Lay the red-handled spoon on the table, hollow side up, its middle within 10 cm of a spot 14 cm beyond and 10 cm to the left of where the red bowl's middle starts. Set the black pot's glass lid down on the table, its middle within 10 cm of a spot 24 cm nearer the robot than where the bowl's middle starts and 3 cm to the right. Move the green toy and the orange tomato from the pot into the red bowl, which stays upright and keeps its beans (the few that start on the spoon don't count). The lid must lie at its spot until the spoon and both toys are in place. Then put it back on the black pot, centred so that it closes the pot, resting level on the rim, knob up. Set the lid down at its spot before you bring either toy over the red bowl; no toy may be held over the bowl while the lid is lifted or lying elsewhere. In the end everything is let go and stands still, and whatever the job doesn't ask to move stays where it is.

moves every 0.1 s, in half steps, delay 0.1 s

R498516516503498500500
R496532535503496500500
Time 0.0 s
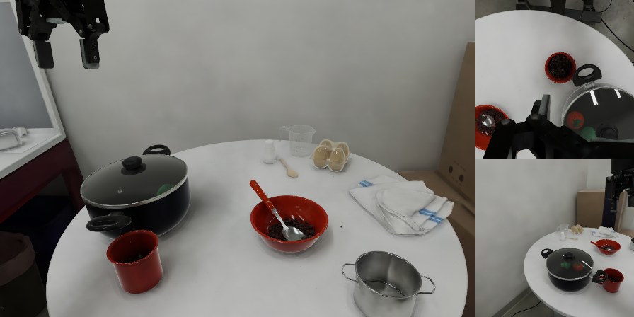C526 R442519359493598484409500540088e404418263

R493552555506494499500
R491568571507492498500
R490572576507490498500
R491572578507490498500
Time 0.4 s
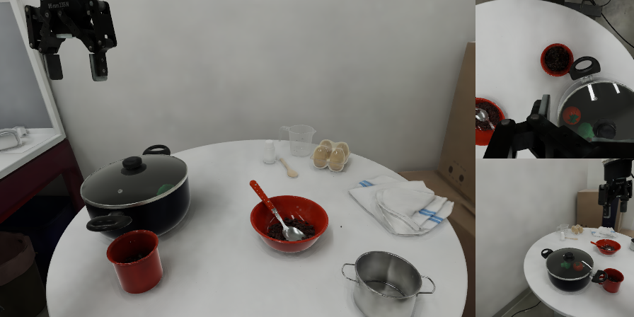C526 R441525365494599486408500538088e406418267

R494570581507490498500
R497564583508490496500
R497564586508490496500
R499564587506490495500
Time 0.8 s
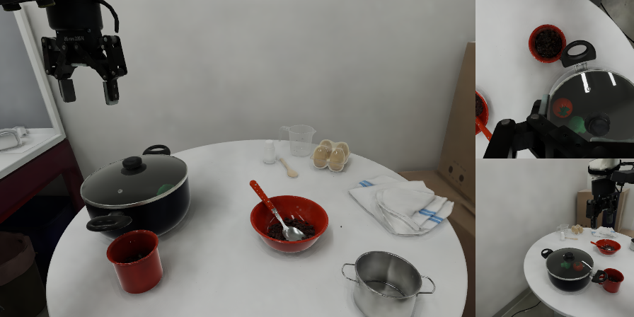C526 R439536374495599490406498534088e410420277

R499564587506490495500
R499566590506490495500
R499566590508492493500
R499566590508492493500
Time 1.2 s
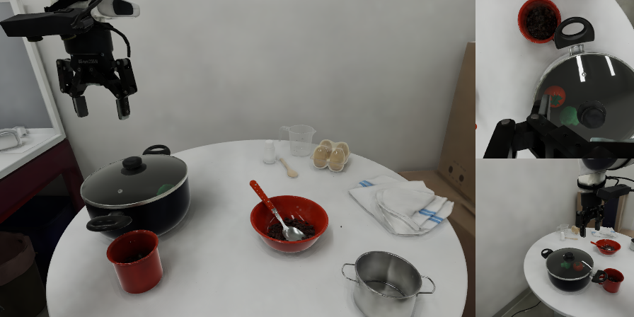C526 R438546384496600493404498529088e414423287

R498566589508494493500
R497562586506494495500
R498556579506494495500
R501548571506496495500
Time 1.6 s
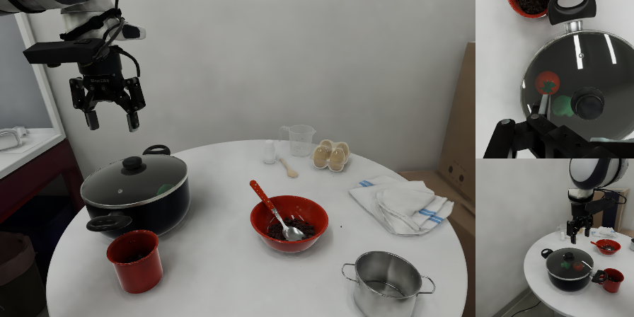C526 R437555394498600496403499525088e418427297

R503530552505498496500
R503524545
R504518541504500495500
R502516540504498495500
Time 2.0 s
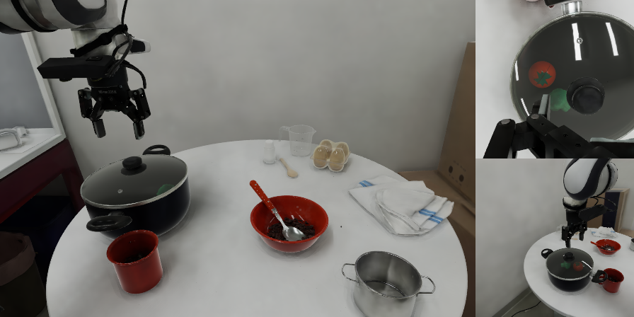C526 R437561400498600497403498523088e420431304

R501514538504498495500
R500514536504500495500
R502514534504500495500
R503514532504500495500
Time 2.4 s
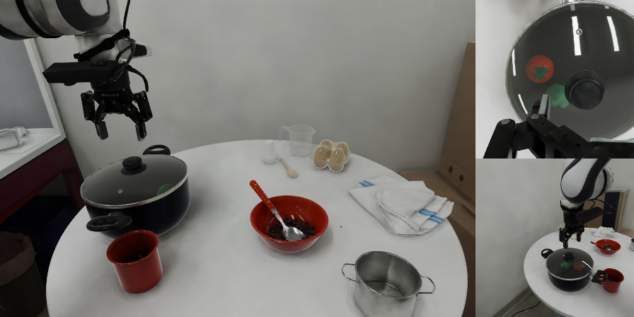C526 R437563403498600498402498521088e421433306

R503514532504500495500
R504510528504500495500
R505506524
R505502519
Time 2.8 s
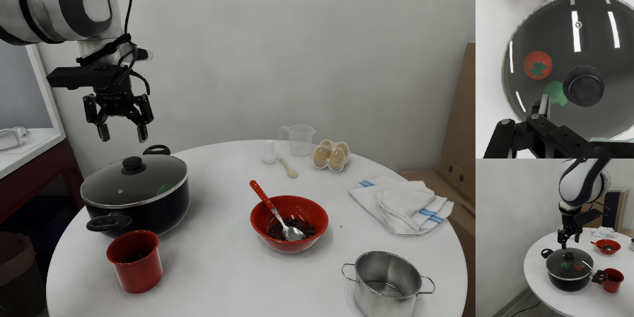C526 R436565405498600498402499520088e421434308

R505498516
R505498516
R503498512
R501500508
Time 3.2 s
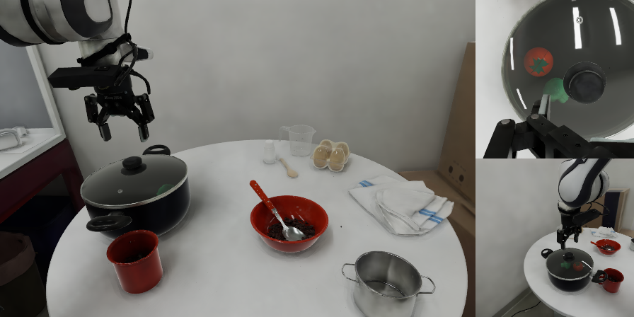C526 R437565406499600499402499521088e422435309

R502502504
hold
hold
hold
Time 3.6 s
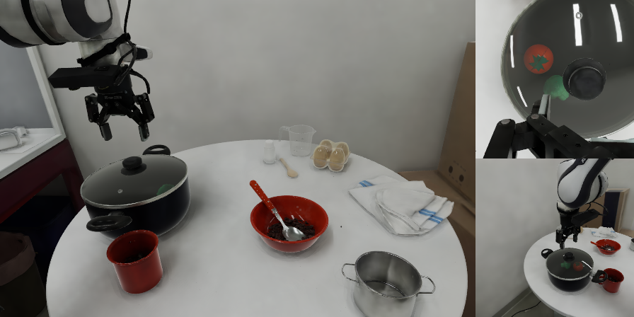C526 R437565407500600500402500521088e421435309

hold
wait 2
R498518499500500500494
R498536499500500500494
R498536499500500500495
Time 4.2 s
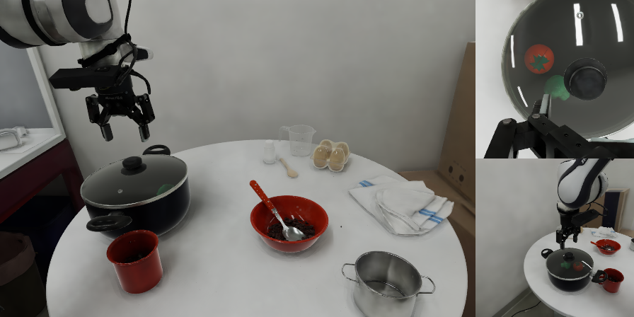C526 R437566408500600500402500521084e422435310

R498544499500500500492
R498542499500500500492
R498538499500500500492
R498532499
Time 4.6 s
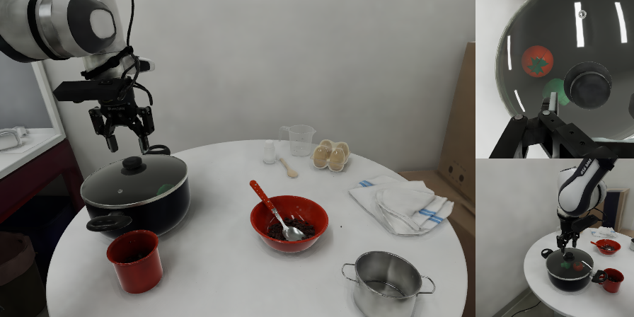C526 R437572408500600500402500521073e422438313

R500526500
R500522500
R502520501
R502520501
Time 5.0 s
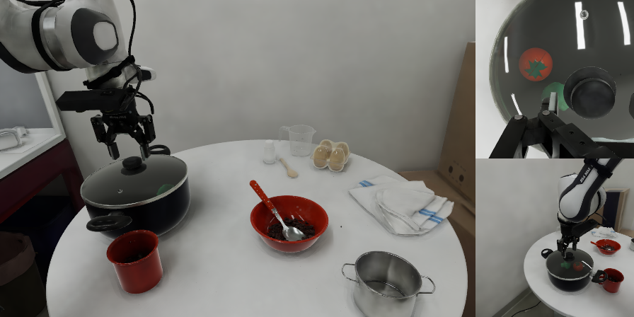C526 R436576407500600500402500520073e423440315

R502520501
R500514503
R499510502
R500504503
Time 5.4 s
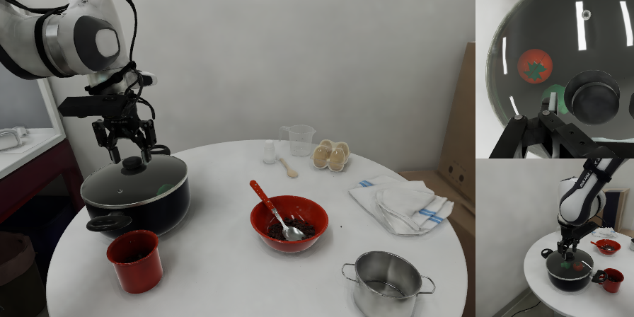C526 R437579407500600500402500520073e423441316

hold
hold
R500500500500502500460
R500500500500502500460
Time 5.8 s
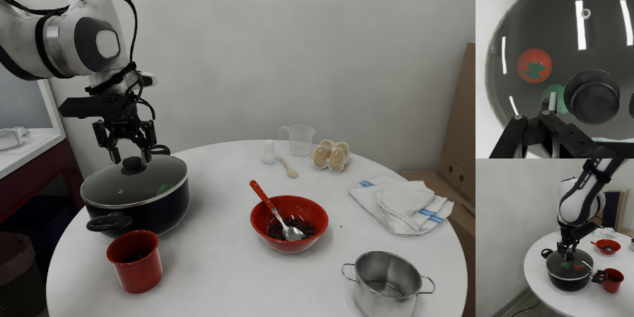C526 R436579408500600500402500521072e423441316

R500500500500500500460
R500500500500500500460
R500500500500500500460
R501500498500500500460
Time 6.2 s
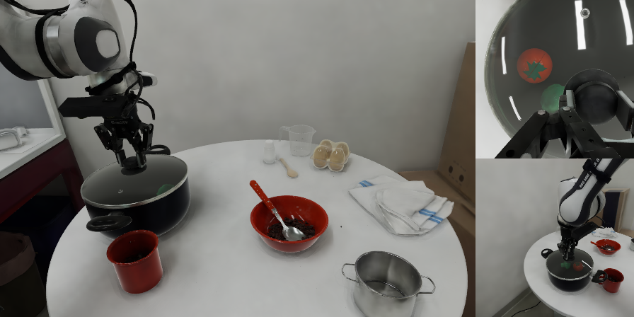C526 R436579408500600500402500521044e423441316

R501500498500500500460
R501500498500500500460
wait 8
R500474500
R500446500
R519420475
R536394450
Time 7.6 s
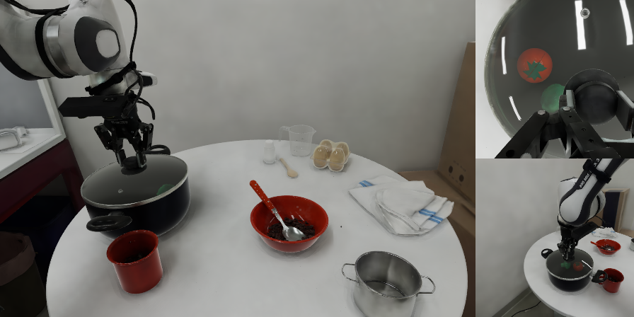C526 R437579408500600500402500521044e423440315

R550400425
R557418402
R553442392
R532462409498496506490
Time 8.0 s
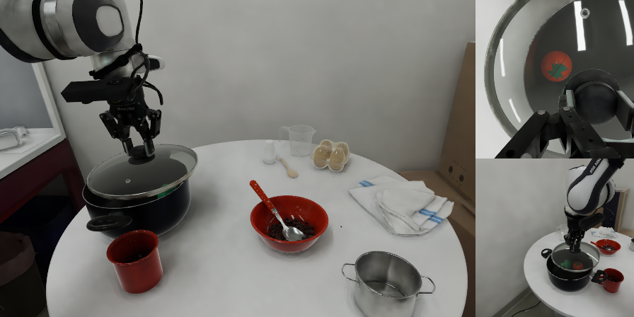C526 R446570401502600501403502523044e424435309

R527468412500496507490
R528470418501496506490
R536468417504496505490
R529468432505496504490
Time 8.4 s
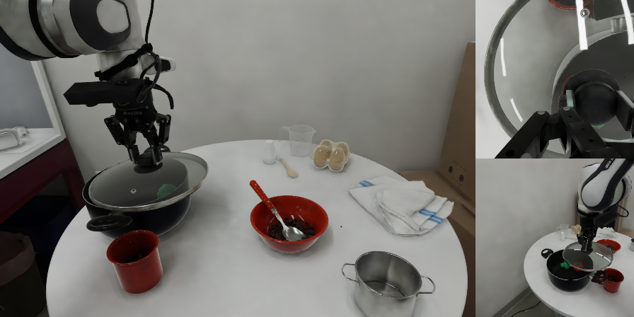C526 R452570389501600497403502523044e424431302

R532466431506496502490
R533466427506496502490
R538468421508496503490
R531468433506496505490
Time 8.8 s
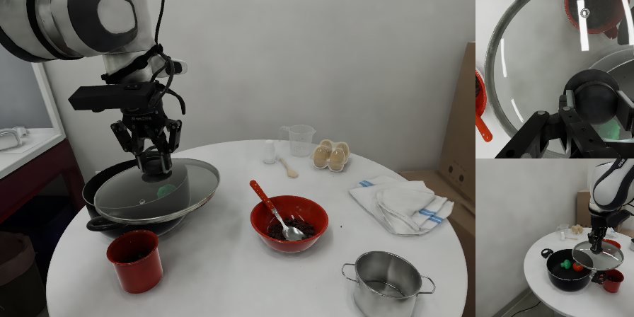C526 R459570379502600497403502523044e425429298

R533468430506496502490
R536468430506496502490
R540468425506496502490
R530468437506496502490
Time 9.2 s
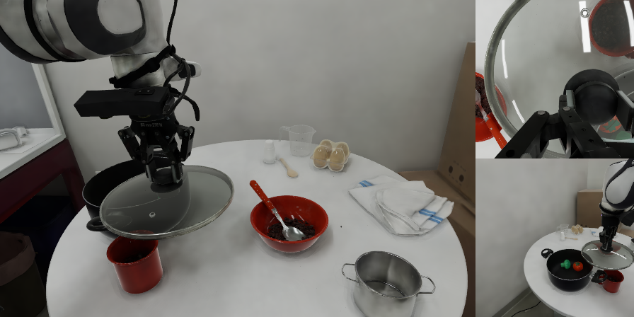C526 R466569369501600497403502523044e425427293

R533470434508496503490
R535472431508496503490
R540476425508496503490
R533476437507496500490
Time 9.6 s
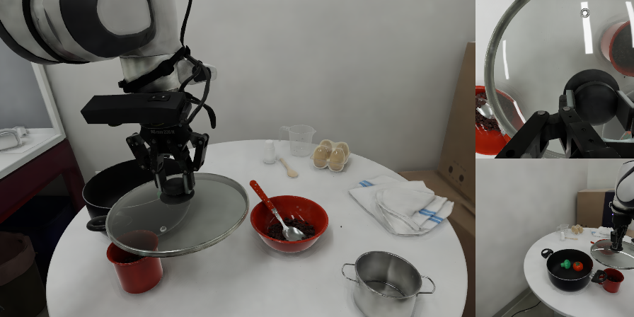C526 R473569359500600497403501523044e426425289

R533482437507496500490
R533488437507496500490
R541492430507496500490
R532490444506496502490
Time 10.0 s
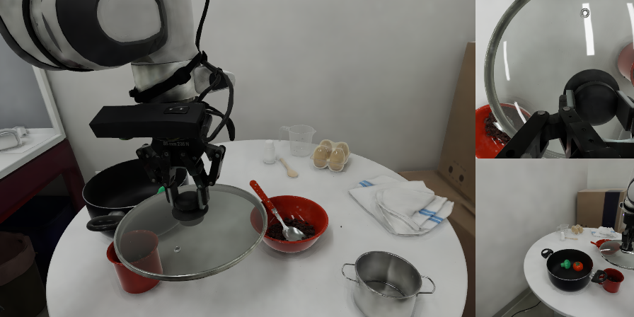C526 R480571349501600497403501523044e427424286

R532500444506496502490
R533512447507496500490
R535526444507496500490
R528524456507496500490
